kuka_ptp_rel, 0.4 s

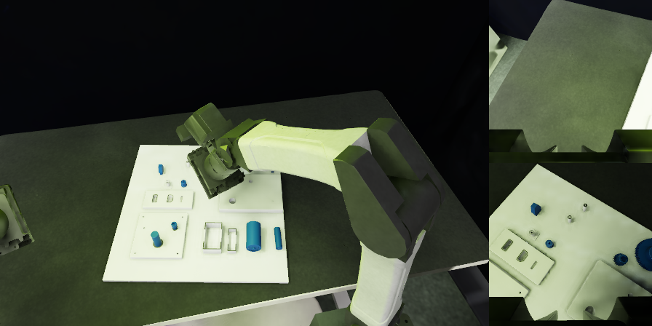R joints 34 102 71 -28 6 10, 340 -30 74, 49 21 -85, 39 -92 0, 32. L joints 19 57 51 -43 0 0, 237 330 157, 62 21 -76, 32 -95 0, 31. Camera -115 1 703, 64 -13 -76, -19 -98 0

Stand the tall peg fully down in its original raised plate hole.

R: PTP_REL {A1 7.47, A2 2.91, A3 4.99, A4 -2.60, A5 -2.07, A6 -3.12}
R: GRIP(31.3)
L: GRIP(30.5)
